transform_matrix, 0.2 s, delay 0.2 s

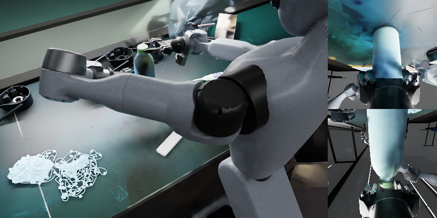R 524 97 274, -8 95 29, -100 -8 -1, 41. L 524 84 120, -3 -91 -42, 100 -4 0, 81. Camera -267 507 849, 59 -38 -71, -54 -84 0
right matrix: -0.016 -0.997 -0.079 0.524 0.286 -0.080 0.955 0.097 -0.958 -0.007 0.286 0.274; gripper: 0.041
left matrix: 0.020 0.999 -0.034 0.524 0.423 -0.039 -0.905 0.084 -0.906 0.003 -0.423 0.120; gripper: 0.081

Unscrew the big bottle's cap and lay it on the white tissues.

right matrix: -0.016 -0.997 -0.079 0.524 0.289 -0.080 0.954 0.097 -0.957 -0.008 0.289 0.284; gripper: 0.000
left matrix: 0.018 0.999 -0.033 0.525 0.424 -0.037 -0.905 0.085 -0.905 0.002 -0.425 0.120; gripper: 0.040
